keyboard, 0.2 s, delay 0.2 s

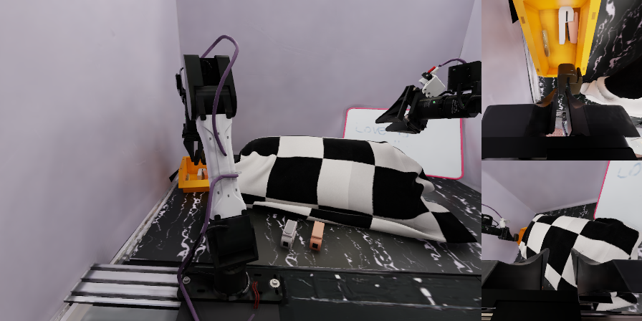R 444 147 684, -41 25 88, 84 49 25, 49. L -149 275 720, -5 98 18, 100 4 9, 13. Camera 406, 0 37 93, 100 -1 0

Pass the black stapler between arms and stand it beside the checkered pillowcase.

R> a10 s4 i1 q1 j2 L> d18 r15 s7 i3 e3 l1 x13
